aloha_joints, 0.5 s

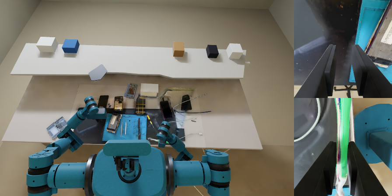R joints 119 -101 41 112 23 -138 -15, 284 -196 52, -1 0 -100, -99 17 1, 12. L joints -121 -85 137 -112 -32 125 -62, 440 273 89, 0 -1 -100, 0 -100 1, 18. Camera -117 -45 1299, 53 -3 -85, -2 -100 3
[-2.103, -1.476, 2.391, -1.954, -0.558, 2.188, -1.076, 0.25, 2.077, -1.759, 0.722, 1.958, 0.397, -2.402, -0.264, 0.16]

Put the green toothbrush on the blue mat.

[-2.103, -1.476, 2.391, -1.954, -0.558, 2.188, -1.076, 0.23, 2.227, -2.010, 0.741, 1.531, 0.300, -2.262, 0.459, 0.00]
